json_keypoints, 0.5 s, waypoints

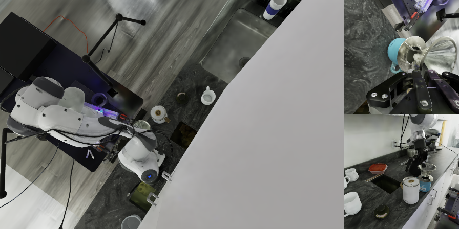R 367 96 156, -44 30 -85, -67 52 53, 9. Camera 539 140 1327, -10 13 -99, 83 55 -1
{"arm": {"points": [419.9, 59.9, 257.5, 377.0, 88.5, 148.2, 357.7, 103.4, 163.5]}}

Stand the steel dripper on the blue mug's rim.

{"arm": {"points": [420.0, 62.0, 254.7, 374.8, 95.4, 148.2, 361.3, 105.4, 159.0]}}
